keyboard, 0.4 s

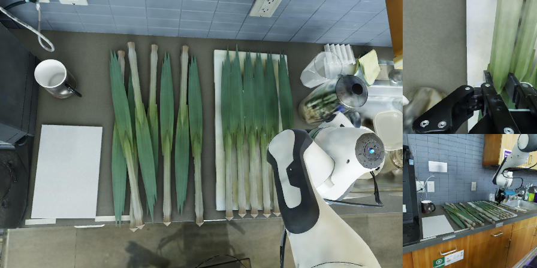R 390 807 137, 0 97 22, -100 1 -1, 23. Camera 998, 14 97 18, 99 -14 0

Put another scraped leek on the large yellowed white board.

> d4 f3 x22
